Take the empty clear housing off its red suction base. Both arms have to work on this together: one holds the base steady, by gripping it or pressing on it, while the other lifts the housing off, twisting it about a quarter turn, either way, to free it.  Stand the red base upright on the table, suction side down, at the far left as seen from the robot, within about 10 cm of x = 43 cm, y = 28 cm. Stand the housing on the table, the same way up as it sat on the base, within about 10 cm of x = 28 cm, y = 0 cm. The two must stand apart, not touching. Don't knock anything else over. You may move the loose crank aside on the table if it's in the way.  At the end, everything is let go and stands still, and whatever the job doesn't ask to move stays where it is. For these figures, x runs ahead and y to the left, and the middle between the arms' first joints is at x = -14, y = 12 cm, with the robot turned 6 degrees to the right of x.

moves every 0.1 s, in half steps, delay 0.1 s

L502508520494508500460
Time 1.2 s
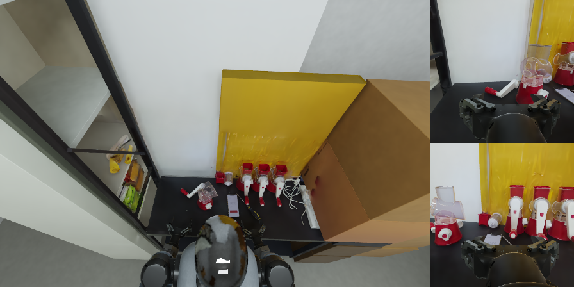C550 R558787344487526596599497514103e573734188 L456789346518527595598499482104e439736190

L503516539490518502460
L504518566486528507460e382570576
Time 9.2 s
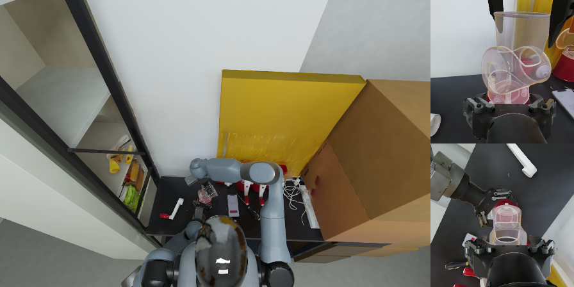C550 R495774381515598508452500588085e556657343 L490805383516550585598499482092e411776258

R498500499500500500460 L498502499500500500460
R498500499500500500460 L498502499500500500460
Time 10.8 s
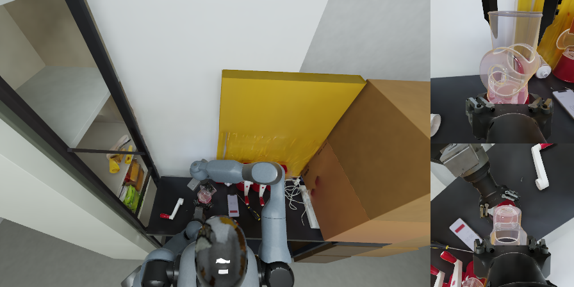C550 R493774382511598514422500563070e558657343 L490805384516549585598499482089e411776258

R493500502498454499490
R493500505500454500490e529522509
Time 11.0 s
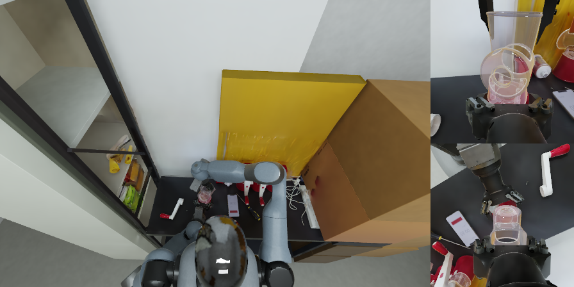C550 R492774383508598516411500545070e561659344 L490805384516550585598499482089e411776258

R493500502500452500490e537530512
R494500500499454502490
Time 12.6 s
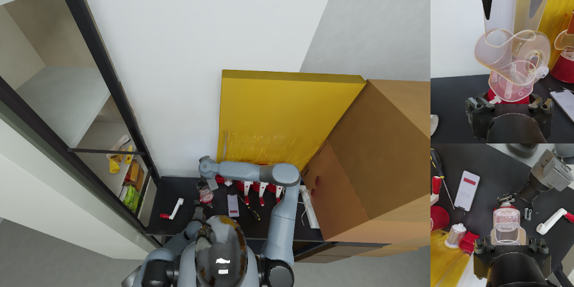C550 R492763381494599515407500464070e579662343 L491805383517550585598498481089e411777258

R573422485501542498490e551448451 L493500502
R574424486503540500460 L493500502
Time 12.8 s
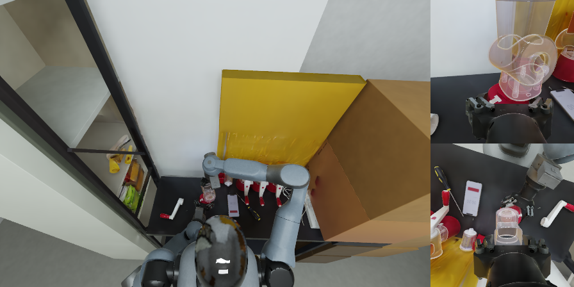C550 R499754379496599517402500479057e584656338 L491805383517550585598499481089e411776258

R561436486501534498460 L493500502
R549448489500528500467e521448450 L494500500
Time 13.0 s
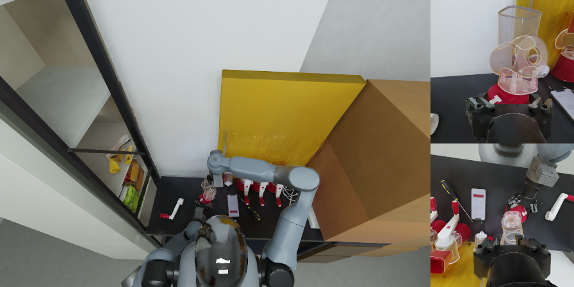C550 R506747378499598517400500493028e588652333 L490805383517550585598499481089e411776258

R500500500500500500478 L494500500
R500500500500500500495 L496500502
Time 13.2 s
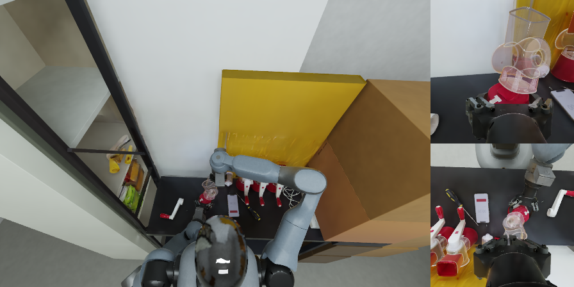C550 R508743377499598517400499499003e589648330 L490805383517550585598499481089e411776258

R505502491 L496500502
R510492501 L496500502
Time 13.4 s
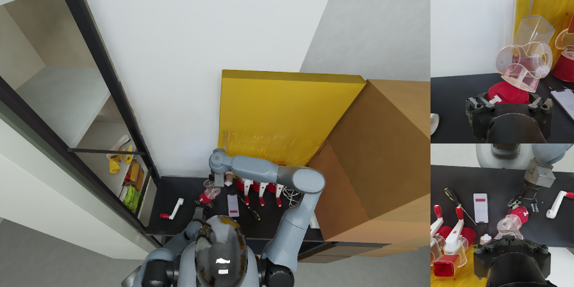C550 R508744376499599516400499499000e588647330 L490805383517550585598499481089e411776258

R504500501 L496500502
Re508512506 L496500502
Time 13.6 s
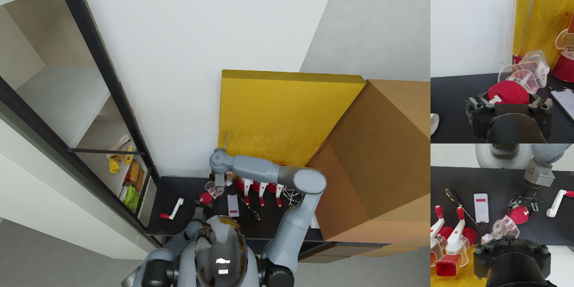C550 R508743376499599517400499499000e589647329 L490805383517550585598499481089e411776258

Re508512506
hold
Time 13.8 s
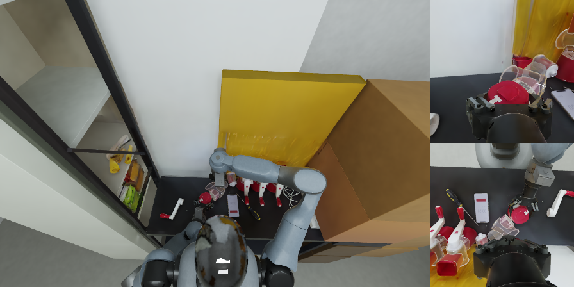C550 R508743376499599517400499500000e589648330 L490805383517550585598499481089e411776258

hold
hold
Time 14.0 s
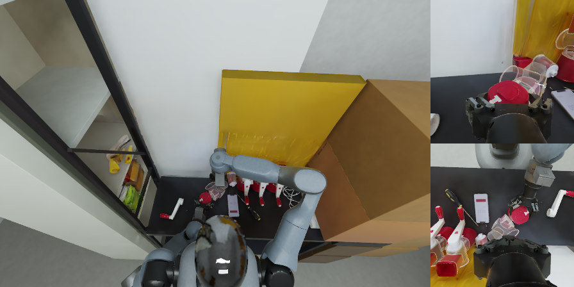C550 R508743376499599517400499500000e589648330 L490805383517550585598499481089e411776258

R507516514500510500540 L485484503
R511532525498520499540 L472468505
R516554540496534499540 L448458527
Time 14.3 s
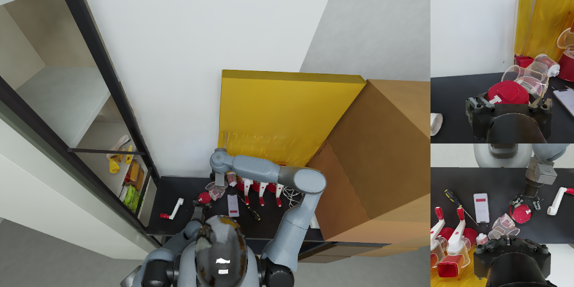C550 R509745378500599517400499504017e589649331 L487805383516551585598500482089e410776258

R519564549496540502540e468510523 L436450551e441466536
R523574556496544502538e468516526 L416456578e431456552
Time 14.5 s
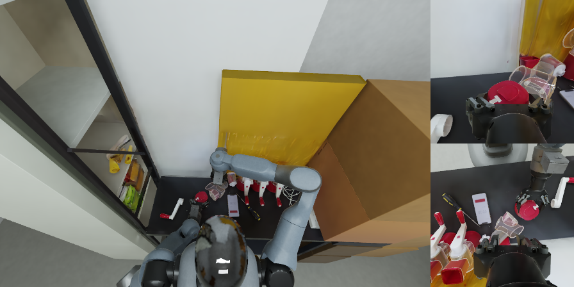C550 R510749381502599516401500513039e588650333 L483804384516552584598500482089e407774258

R526574559496548499526 L413464591507502498490
R523578556494548500512 L409478593
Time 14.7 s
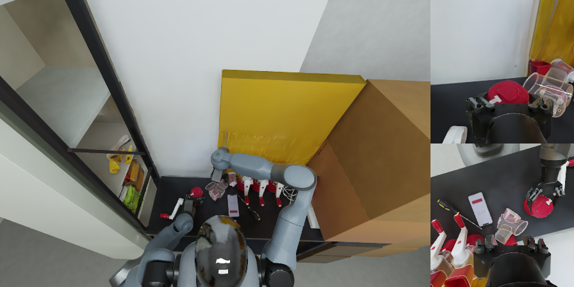C550 R513758388504599514406499533069e584652336 L472801393516552584598500481089e398768264

R522578558496548502500 L410480592
R524588559496546502500 L429492576e464464540
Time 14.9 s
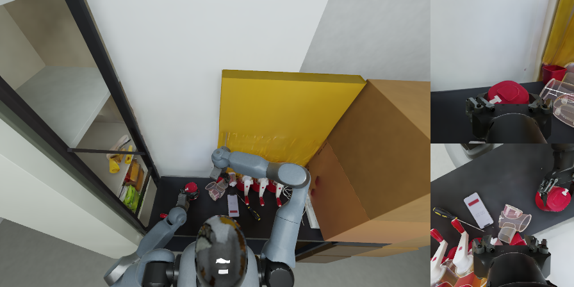C550 R516765393506599511413499549076e581657339 L462801402516552584598500481089e394765268

R522600560496544502500 L444504560e470470535
R522606552495538503500 L475516533
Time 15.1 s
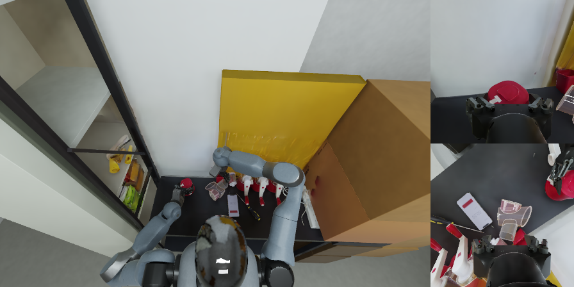C550 R518774399507599509421499562076e579663343 L454801409516551585598500482089e390762271

R518606547495530503500 L494516516
R515586536496522502500e497580526 L510508506
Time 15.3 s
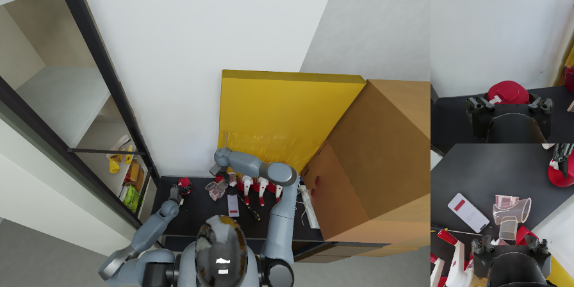C550 R520785404506600507430500571076e577670347 L451804411515551585598500482089e389760272

R509568526497516503500e502570520 L513502506
R501534511499510504500 L514500502e498496509
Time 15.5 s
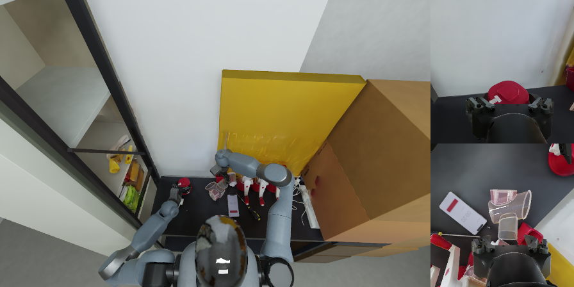C550 R521793407507600505434500576076e577678349 L451805412515550585598500482089e389760272

R503510505 L514500499e495496509
L513500497
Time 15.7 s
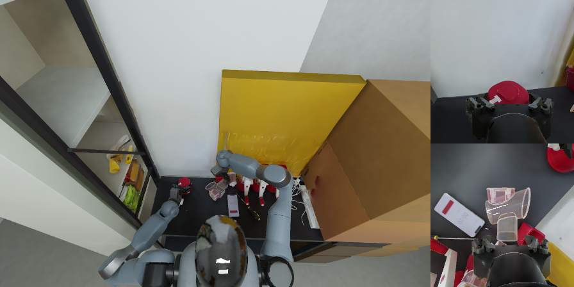C550 R522796408506600505437500577076e577681350 L451805412515550585598500482089e389760273

L513500497
L513500497
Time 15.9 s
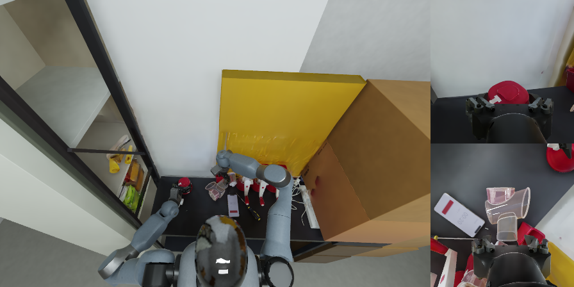C550 R522796408506600505437500577076e577681350 L451805412516550585598500482089e388760273

L513500497
L511500499
L510500498
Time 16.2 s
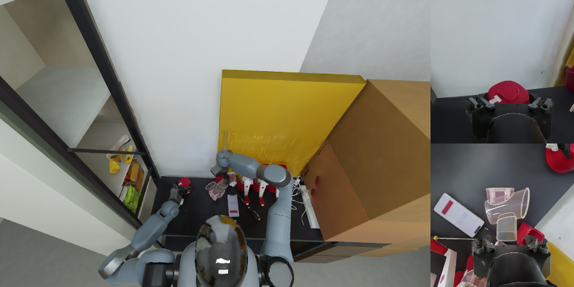C550 R522796408505600505437499578076e577681350 L451805412516550585598500482089e388760273

L508500499
L507500498
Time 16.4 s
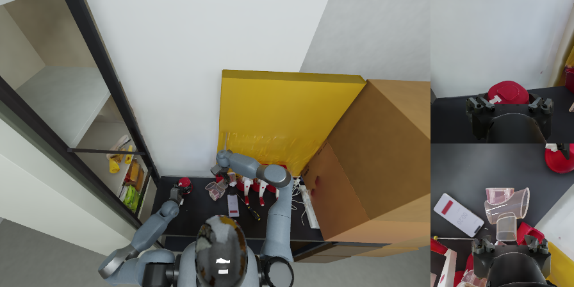C550 R522796408505600505437499578076e577681350 L451805412516550585598500482089e388760273

L506500500
hold
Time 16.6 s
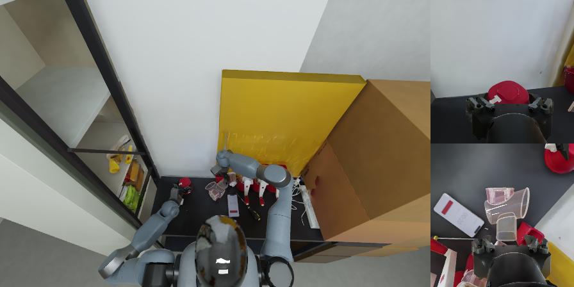C550 R522796408505600505437499578076e577681350 L452805412516550585598500481089e389760273

hold
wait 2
R498522499 L500500500500500500515
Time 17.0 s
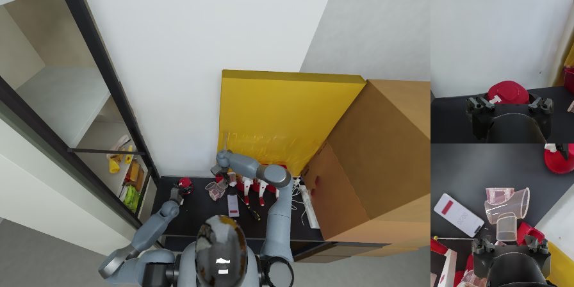C550 R522796408505600505437499578076e577681350 L452805412517550585598499481089e389760273

R497542497498498499500 L500498500500500500516
R497558495 L495486478500500500514
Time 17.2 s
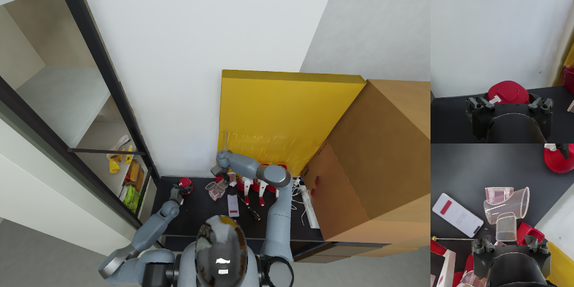C550 R522798408505600505437499578076e577682350 L453806412517550585598499481094e388760273

R495562496 L488468461502498501506
R500560497e500550506 L483452439
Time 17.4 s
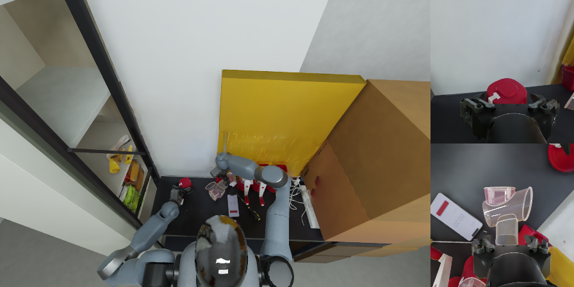C550 R521804408506600505437500577076e576686351 L452805409517551585598499481103e387758271

R500556497e503552505 L486444426
R497546497 L487446432
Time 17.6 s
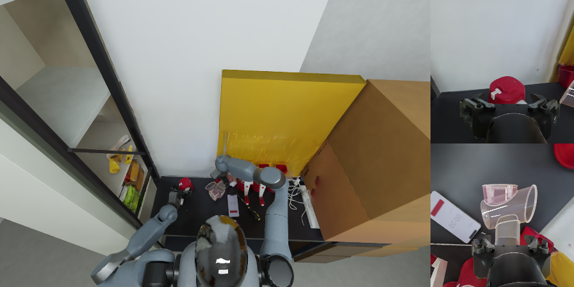C550 R522810408506600505436500577076e575690352 L450801402516551585598499482103e384754267

R497538500 L492454441
R497520500499500502460 L494472469
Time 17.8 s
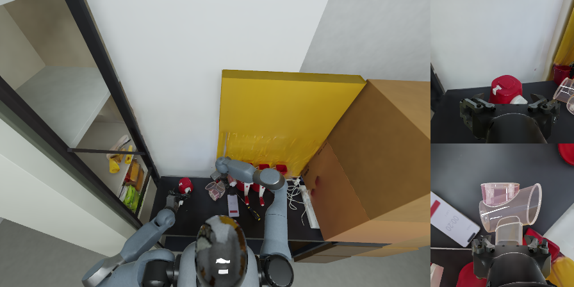C550 R522814408506600504437500577076e575694352 L449797395516551585598499482103e380748262

R497508497499498502460 L498486493
R500500500500498500460 L495492503
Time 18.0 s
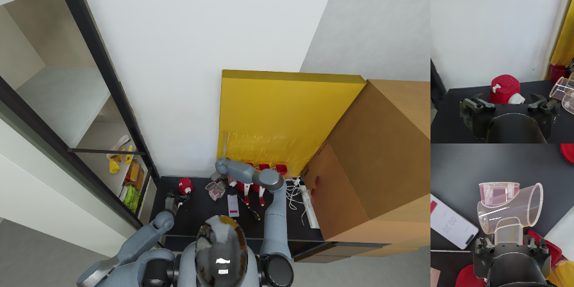C550 R521816408506600504437500577063e575696352 L449795393517551585598499481103e378745260

R498500499500500500460 L495492503
R498500499500500500460 L496492505
